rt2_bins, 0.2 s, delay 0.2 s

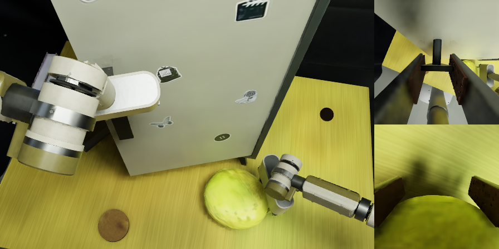R 409 -215 43, 1 -1 -100, -93 -37 -1, 84. L 349 151 571, 37 15 -91, 37 -93 0, 30. Camera 71 -28 1107, 45 8 -89, 18 -98 0

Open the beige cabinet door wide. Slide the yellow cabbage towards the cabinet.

0 114 155 128 129 127 107 0 119 123 128 127 128 137 183
